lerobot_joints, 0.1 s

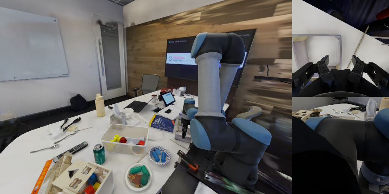R joints -236 -58 143 -173 -90 104, 309 -214 70, -2 3 -100, -34 94 4, 64. Camera 75 534 645, 62 -71 -34, -74 -67 3
{"j1.pos": -235.9, "j2.pos": -57.6, "j3.pos": 143.0, "j4.pos": -173.4, "j5.pos": -89.9, "j6.pos": 104.0, "grip.pos": 75}

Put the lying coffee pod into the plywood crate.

{"j1.pos": -235.7, "j2.pos": -61.2, "j3.pos": 143.3, "j4.pos": -170.2, "j5.pos": -89.9, "j6.pos": 104.1, "grip.pos": 75}
